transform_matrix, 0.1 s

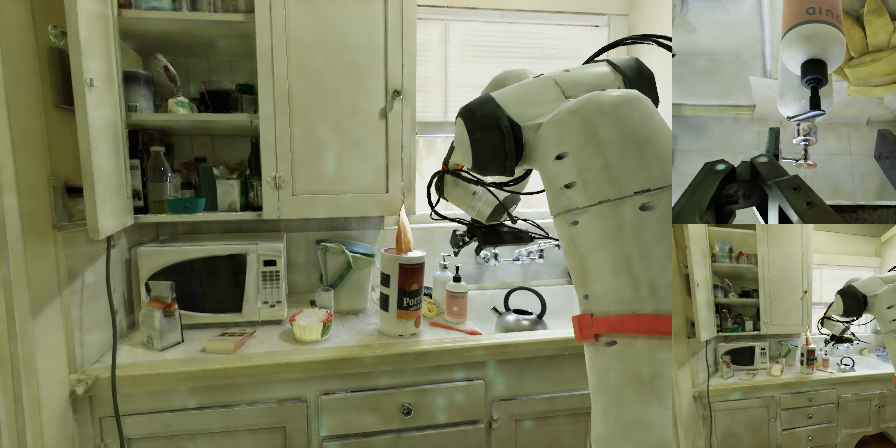R 597 -460 231, 61 -28 -75, 40 92 -2, 65. Camera -81 411 431, 85 -52 -10, -52 -85 -1
matrix: -0.687 0.401 0.605 0.597 0.289 0.916 -0.279 -0.460 -0.666 -0.016 -0.746 0.231; gripper: 0.065

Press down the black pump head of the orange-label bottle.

matrix: -0.675 0.417 0.608 0.582 0.307 0.909 -0.282 -0.453 -0.670 -0.003 -0.742 0.248; gripper: 0.088
